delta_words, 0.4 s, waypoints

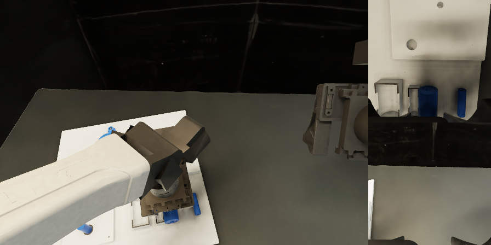R 238 322 196, 3 68 73, 100 0 -4, 73. L -49 491 127, -5 98 19, 98 2 20, 51. Camera 539, -3 80 60, 100 3 0

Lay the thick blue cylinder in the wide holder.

R right 0 tipaway 0 L left 1 down 14 away 7 tipaway 1 tipright 1 close 1
